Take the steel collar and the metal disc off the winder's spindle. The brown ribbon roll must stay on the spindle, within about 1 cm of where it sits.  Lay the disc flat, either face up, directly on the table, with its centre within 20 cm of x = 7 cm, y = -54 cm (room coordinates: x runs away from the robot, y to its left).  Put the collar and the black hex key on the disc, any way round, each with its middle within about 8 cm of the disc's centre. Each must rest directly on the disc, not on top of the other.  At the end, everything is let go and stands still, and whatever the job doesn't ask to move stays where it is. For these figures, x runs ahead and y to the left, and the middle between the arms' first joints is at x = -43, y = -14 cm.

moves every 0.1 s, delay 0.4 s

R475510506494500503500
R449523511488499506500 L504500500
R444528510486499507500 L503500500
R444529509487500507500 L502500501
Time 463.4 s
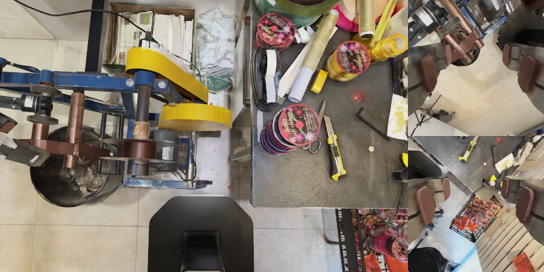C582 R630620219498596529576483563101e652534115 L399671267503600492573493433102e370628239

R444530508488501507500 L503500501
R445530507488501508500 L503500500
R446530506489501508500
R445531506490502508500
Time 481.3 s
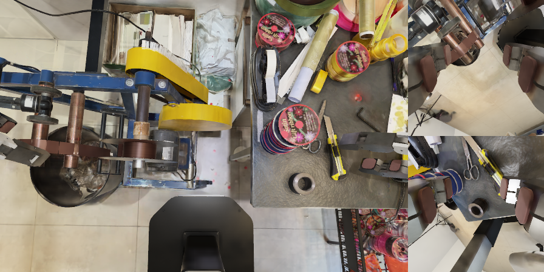C582 R602683260449585514570550449096e690565173 L399671267503600492573493432102e370628239

R516503511517488500505
R516504511518488499500
R516504510518489499500
R515504509518489499500
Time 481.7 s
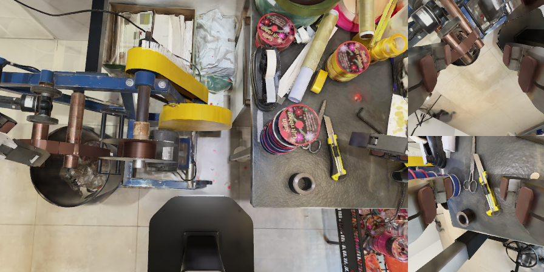C582 R609684266446580526579559482098e694572163 L399671267503600492573493432102e370628239

R515506508518488499500
R515507508518489499500
R514508508517490498500
R513509507518489498500
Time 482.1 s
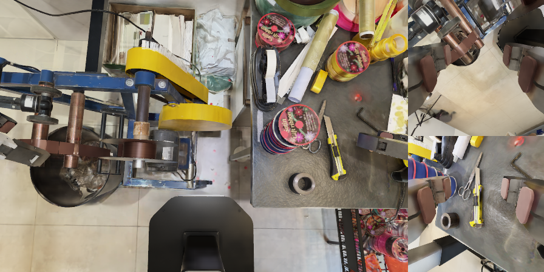C582 R616685271440571538580557520100e697579155 L399671267503600492573493432102e370628239

R513509507518489498500
R512511505517489498500
R511512505518489497500
R512514505518490497500
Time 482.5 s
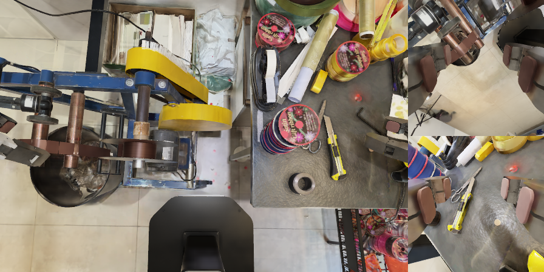C582 R621687276434560546575543551100e697581154 L399671267503600492573493432102e370628239

R511515504518489497500
R510517504518489496500
R509518504518490496500
R505512501509494498500
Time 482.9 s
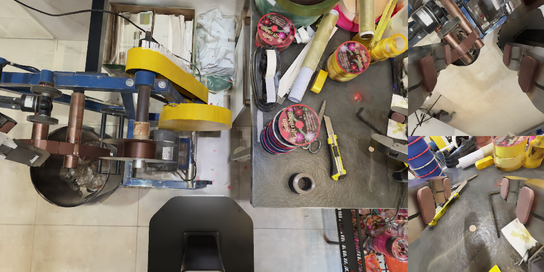C582 R627690279428548551566521573100e696582165 L399671267503600492573493432102e370628239

R500507498
hold
hold
hold
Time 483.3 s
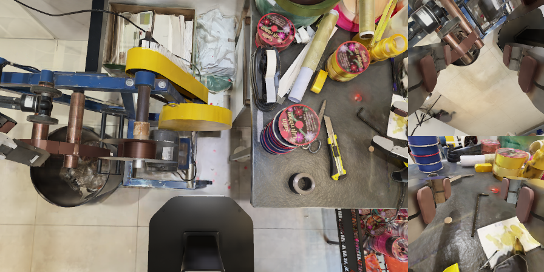C582 R631696281424540551556500583100e695585179 L399671267503600492573493432102e370628239

R500505500500500500471
R500510501500499500471
R499513501500498500475
R499514501499497499476
R499512500499498499487
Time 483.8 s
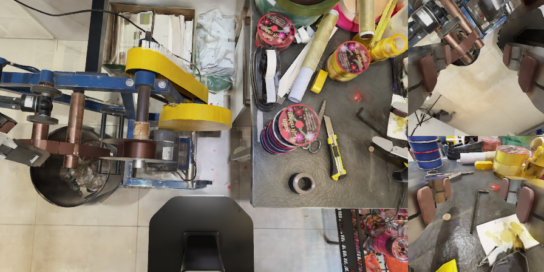C582 R631696281424540551555500583087e694586181 L399671267503600492573493432102e370628239

R499510501500498500491
R499508500
R499507500
R499503500
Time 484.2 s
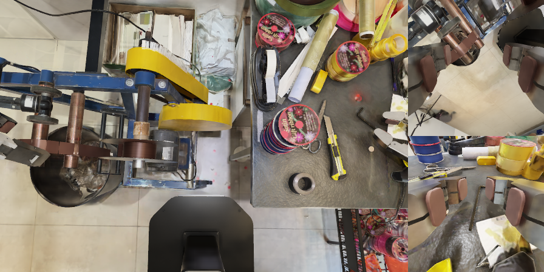C582 R630702281422541548553500585030e693589188 L399671267503600492573493432102e370628239

hold
hold
hold
R500501500
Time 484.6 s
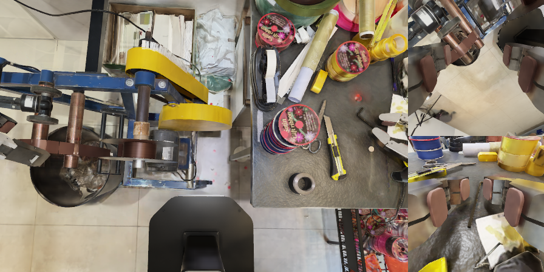C582 R630704281422541547551500586034e692591191 L399671267503600492573493432102e370628239

R500503500
R500503500500499500500
hold
R500502501
R500502500
R500503500
R500502500
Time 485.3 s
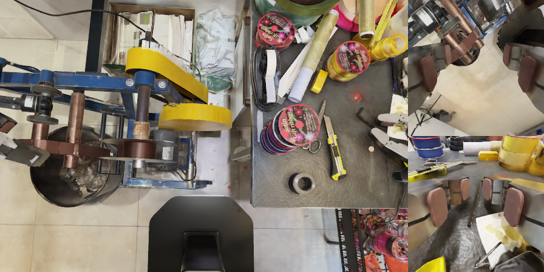C582 R630705281421541546551500586034e691592192 L399671267503600492573493432102e370628239

R500502500e503505496
R500502500e503506496
R501503499
R500502500
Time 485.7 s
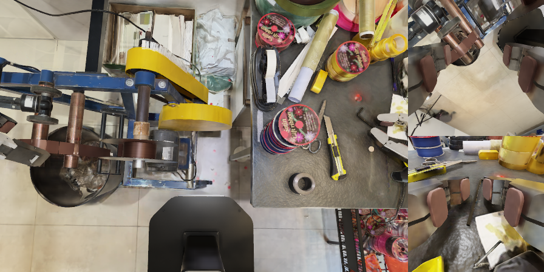C582 R630706281421541546551500586034e691593193 L399671267503600492573493432102e370628239

R500502500
R500502500
R500502500
R500500500
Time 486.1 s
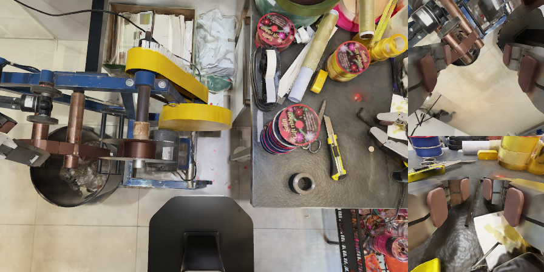C582 R630706282421541546551500586034e692594192 L399671267503600492573493432102e370628239

hold
hold
R501499499
R501498499
